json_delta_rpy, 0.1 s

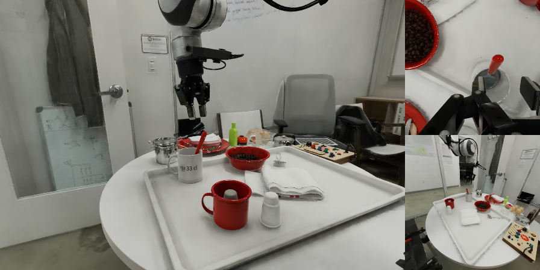R 690 203 226, -17 -7 -98, -38 93 0, 44. Camera 134 490 327, 85 -46 -26, -48 -88 -2

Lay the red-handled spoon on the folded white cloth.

{"arm": {"position": {"x": -4.5, "y": -0.4, "z": -13.3}, "rotation": {"roll": 0.0, "pitch": 0.2, "yaw": 0.0}, "grip": 0.51}}
